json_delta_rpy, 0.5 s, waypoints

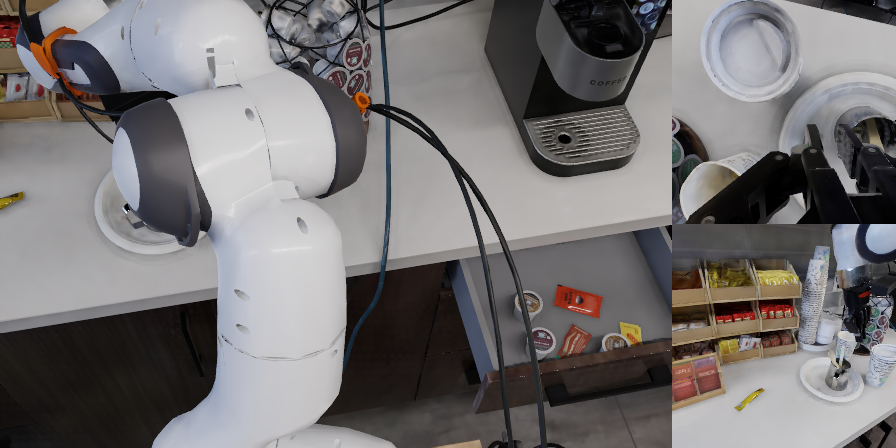R 569 108 186, -21 -24 -95, -31 93 -16, 20. Camera -212 -27 1107, 55 -8 -83, -14 -99 0

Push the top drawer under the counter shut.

{"arm": {"position": {"x": -70.7, "y": -210.6, "z": 3.6}, "rotation": {"roll": 4.7, "pitch": -11.2, "yaw": -3.2}, "grip": 0.21}}
